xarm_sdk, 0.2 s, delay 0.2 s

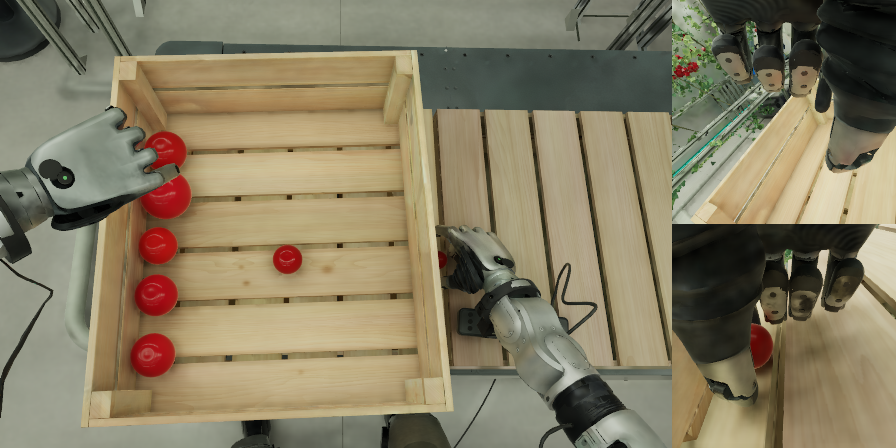R 275 -208 291, 3 42 -91, -99 10 1, 48, tips -9 -74 136, -12 -139 139, 3 -89 86, 15 -87 85, 32 -94 83. L 344 119 519, 24 -3 -97, 40 -91 13, 41, tips -2 75 135, -2 131 137, 9 87 86, 22 90 85, 38 96 78. Camera 138 -24 986, 29 -7 -95, -15 -99 3
right.set_servo_cartesian([274.9, -207.7, 290.6, 179.4, 25.2, -96.2])
right.set_gripper_position(438)
right.move_thumb(-9.3, -73.7, 136.4)
right.move_index(-11.6, -139.3, 139.1)
right.move_middle(2.9, -88.6, 86.2)
right.move_ring(15.4, -87.5, 85.2)
right.move_little(32.4, -93.9, 83.1)
left.set_servo_cartesian([344.3, 118.9, 519.3, 172.5, -11.9, 25.2])
left.set_gripper_position(378)
left.move_thumb(-2.0, 74.6, 135.0)
left.move_index(-2.1, 131.0, 137.1)
left.move_middle(8.6, 87.4, 86.1)
left.move_ring(22.2, 90.2, 84.7)
left.move_little(37.5, 95.9, 78.0)

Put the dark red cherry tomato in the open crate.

right.set_servo_cartesian([274.4, -207.2, 286.9, 179.1, 25.2, -96.0])
right.set_gripper_position(423)
right.move_middle(2.9, -88.6, 86.1)
left.set_servo_cartesian([344.2, 118.6, 519.5, 172.5, -11.9, 25.2])
left.set_gripper_position(407)
left.move_index(-2.0, 130.4, 137.1)
